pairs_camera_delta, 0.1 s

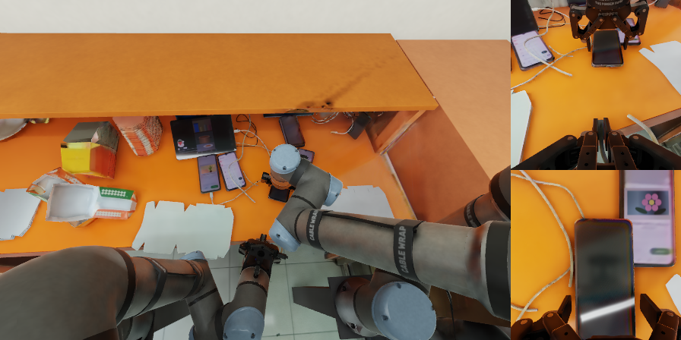R 100 66 815, 9 31 95, 96 23 -16, 87. L 26 229 695, 16 -29 94, 97 24 -9, 10. Camera 759, 3 -49 -87

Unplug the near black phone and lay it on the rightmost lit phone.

R: position x=+0 y=+4 z=+7 rotation rx=+0.0 ry=+0.0 rz=+0.0 grip=+1 | L: position x=+0 y=+0 z=+0 rotation rx=+0.1 ry=+0.1 rz=+0.0 grip=-10
